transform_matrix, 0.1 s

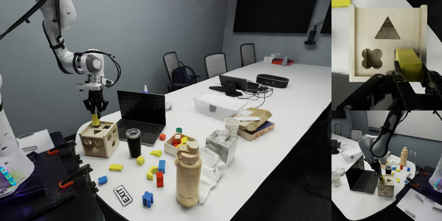R 375 247 186, -24 -21 -95, -64 77 0, 29. Camera 118 -656 629, 58 69 -44, 76 -64 -2
matrix: -0.726 -0.643 -0.243 0.375 -0.610 0.766 -0.206 0.247 0.318 -0.001 -0.948 0.186; gripper: 0.029

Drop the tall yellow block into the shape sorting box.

matrix: -0.731 -0.643 -0.228 0.379 -0.617 0.765 -0.184 0.251 0.293 0.006 -0.956 0.178; gripper: 0.000
